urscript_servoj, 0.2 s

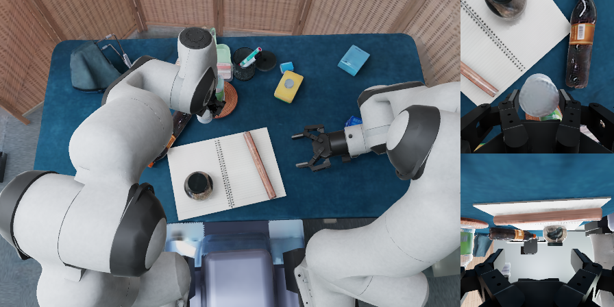R joints -28 21 5 -143 60 106 -30, 361 -193 97, -2 93 -37, -100 -3 -1, 85. L joints 8 2 -27 -133 2 134 146, 477 88 195, -2 2 -100, 52 85 1, 50. Camera 19 35 1126, 32 -2 -95, -6 -100 0
servoj([-0.4937, 0.3733, 0.0838, -2.5011, 1.0442, 1.8464, -0.5275]) # right
rq_move(0) # right
servoj([0.1411, 0.0343, -0.4770, -2.3254, 0.0424, 2.3339, 2.5425]) # left
rq_move(105) # left

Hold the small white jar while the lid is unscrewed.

servoj([-0.5099, 0.4175, 0.0733, -2.4809, 1.0292, 1.8252, -0.5463]) # right
rq_move(1) # right
servoj([0.1030, -0.0018, -0.5134, -2.3470, -0.0083, 2.3417, 2.5655]) # left
rq_move(224) # left
